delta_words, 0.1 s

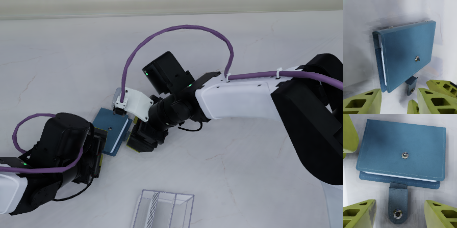R -83 678 431, -62 77 13, 20 0 98, 49. L -154 669 387, 25 69 68, 23 -73 65, 39. Camera 710, 0 82 58, 100 0 0

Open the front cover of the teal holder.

R left 1 down 15 near 2 tipnear 1 open 1 L left 2 down 10 away 1 tipnear 1 ccw 1 tipleft 1 open 1
